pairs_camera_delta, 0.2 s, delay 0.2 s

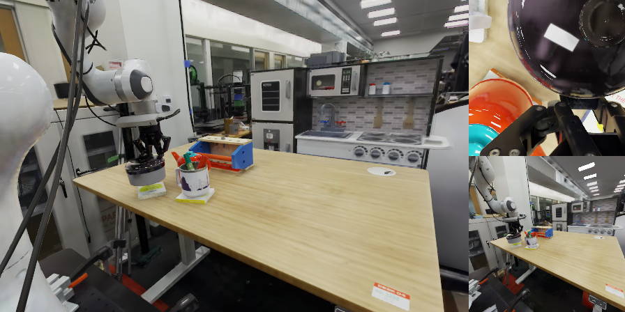R -288 20 878, 9 96 27, -99 6 14, 31. Camera 348, -6 -96 -29

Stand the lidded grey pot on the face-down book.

position x=+0 y=+24 z=+21 rotation rx=+1.3 ry=+0.3 rz=+2.1 grip=-30
